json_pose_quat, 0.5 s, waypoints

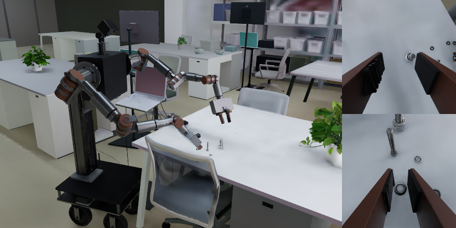R 621 -52 56, 45 46 -76, 72 -69 0, 19. L 749 125 173, 37 -33 -87, -67 -75 0, 44. Camera 1027 -1680 875, -32 88 -34, 94 34 0
{"right": {"position": [0.621, -0.052, 0.056], "rotation": [0.133, -0.863, -0.370, -0.317], "gripper": 0.019}, "left": {"position": [0.749, 0.125, 0.173], "rotation": [0.091, 0.902, -0.344, 0.242], "gripper": 0.044}}

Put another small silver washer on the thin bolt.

{"right": {"position": [0.640, -0.020, 0.106], "rotation": [0.136, -0.861, -0.369, -0.322], "gripper": 0.016}, "left": {"gripper": 0.043}}
